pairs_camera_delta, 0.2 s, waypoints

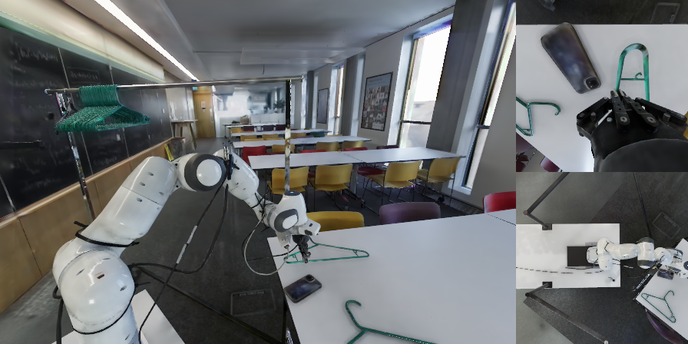R 216 400 953, 23 93 30, -14 -27 95, 6. Camera 721, -3 -96 -29

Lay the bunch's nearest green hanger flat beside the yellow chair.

position x=+5 y=+13 z=+9 rotation rx=+0.4 ry=+0.7 rz=-0.4 grip=-6
